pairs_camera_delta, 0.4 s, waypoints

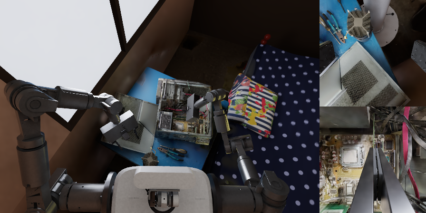R 160 57 1326, -39 35 85, 12 -90 42, 0. L -163 189 1019, 22 69 69, -81 53 -26, 94. Camera 1339, 2 -42 -91

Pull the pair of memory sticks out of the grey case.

R: position x=-2 y=+7 z=+11 rotation rx=+0.2 ry=+4.0 rz=-1.4 grip=+2 | L: position x=+0 y=+0 z=+0 rotation rx=+0.0 ry=+0.0 rz=+0.1
